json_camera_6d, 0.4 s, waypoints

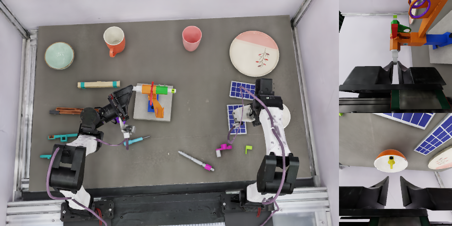R 394 -7 1379, 27 13 95, -26 -94 20, 33. L -141 -85 1333, 86 -49 12, 1 25 97, 12. Camera 1441, 0 -26 -97
{"right": {"position": [0.394, -0.007, 1.379], "rotation": [-0.928, 0.304, 0.216, -0.261, -0.943, 0.204], "gripper": 0.033}, "left": {"position": [-0.141, -0.085, 1.333], "rotation": [0.503, 0.835, -0.224, 0.012, 0.252, 0.968], "gripper": 0.012}}

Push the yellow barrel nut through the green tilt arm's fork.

{"right": {"position": [0.400, 0.003, 1.396], "rotation": [-0.930, 0.300, 0.215, -0.246, -0.938, 0.243], "gripper": 0.032}, "left": {"position": [-0.141, -0.085, 1.333], "rotation": [0.504, 0.834, -0.224, 0.012, 0.253, 0.967], "gripper": 0.000}}
